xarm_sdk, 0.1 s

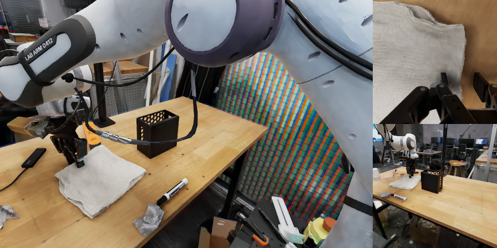R 664 192 18, -18 -6 -98, 95 26 -19, 40. Camera 118 341 428, 57 -69 -45, -74 -67 10
arm.set_servo_cartesian([663.9, 192.0, 18.0, -169.1, 0.3, 105.6])
arm.set_gripper_position(388)

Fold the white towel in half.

arm.set_servo_cartesian([669.2, 191.6, 9.5, -170.3, 0.1, 106.0])
arm.set_gripper_position(394)
